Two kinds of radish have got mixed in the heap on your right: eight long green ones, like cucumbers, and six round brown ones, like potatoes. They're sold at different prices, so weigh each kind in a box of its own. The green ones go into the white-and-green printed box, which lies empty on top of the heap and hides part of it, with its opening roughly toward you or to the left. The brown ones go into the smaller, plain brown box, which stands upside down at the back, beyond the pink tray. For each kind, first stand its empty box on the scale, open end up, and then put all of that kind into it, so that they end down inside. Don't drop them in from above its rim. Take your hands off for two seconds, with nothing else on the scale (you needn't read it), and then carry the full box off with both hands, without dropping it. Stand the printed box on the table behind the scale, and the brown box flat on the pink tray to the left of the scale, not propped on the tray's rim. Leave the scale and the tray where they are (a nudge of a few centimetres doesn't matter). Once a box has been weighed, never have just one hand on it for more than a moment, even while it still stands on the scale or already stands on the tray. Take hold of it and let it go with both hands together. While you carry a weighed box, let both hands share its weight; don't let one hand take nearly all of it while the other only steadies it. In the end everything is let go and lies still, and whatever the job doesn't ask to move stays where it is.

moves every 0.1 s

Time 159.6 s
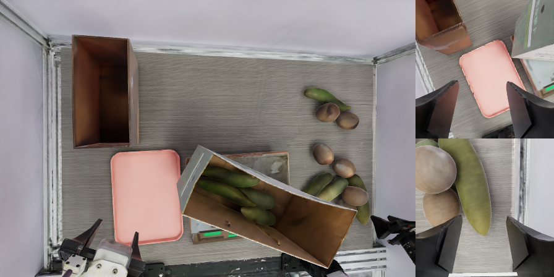C599 R683688183501576565600502497059 L481620208528564571593501463065

R498511492498503502500
R500508492498503502500
R500508492498503502500
R500507492498502502500
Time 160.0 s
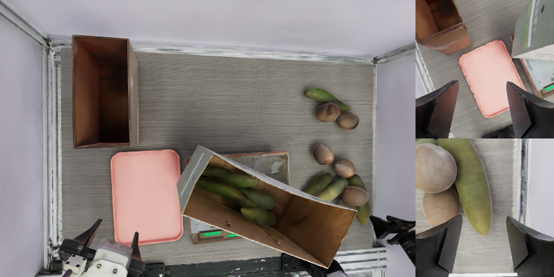C599 R683689182501576565600502497059 L481620208528564571593501463065

R499507493498502502500
R499507494498502502500
R498506496
R499503497
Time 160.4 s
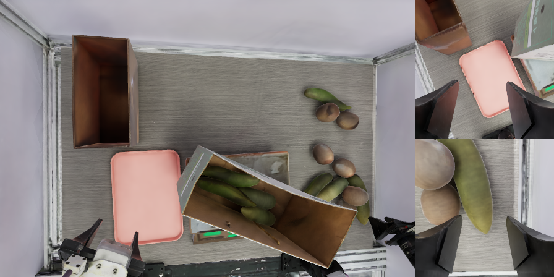C599 R682690181501577564600503495059 L481620208528564571593501463065

hold
hold
hold
hold
R494495499499494498500
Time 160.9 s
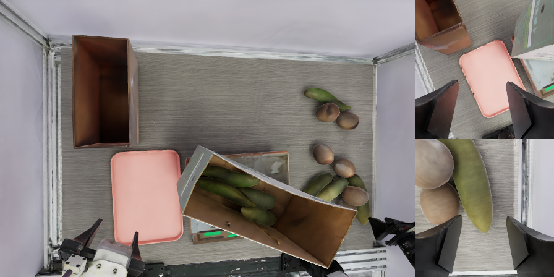C599 R682690180501577564600503495059 L481620208528564571593501463065

R488490497497489497500
R482483498495481494500
R478475500495476491500
R480468509496473487511
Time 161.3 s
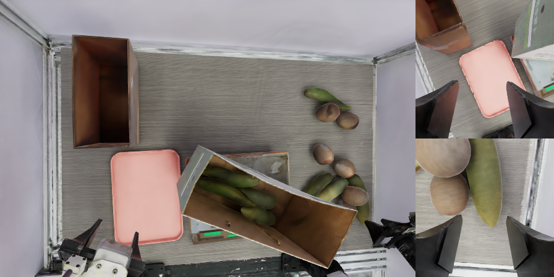C599 R678689179493580559600502508061 L481620208528564571593501463065

R480466516497471485511
R479471521497471486522
R480475523497472487515
R481480523498474488513
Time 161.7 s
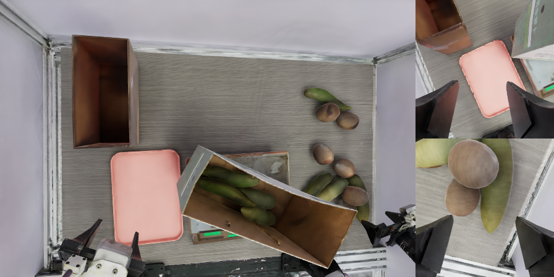C599 R671683185486583554593493536084 L481620208528564571593501463065

R484482522499477488500
R487485519499480490500
R494486513500487492500
R496487512501490493500
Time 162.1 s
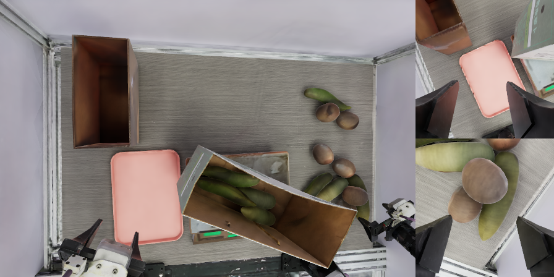C599 R666682190482585549585488552086 L481620208528564571593501463065

R496490511501491495500
R494491513501491495500
R494490514501491496500
R496490513501492496500
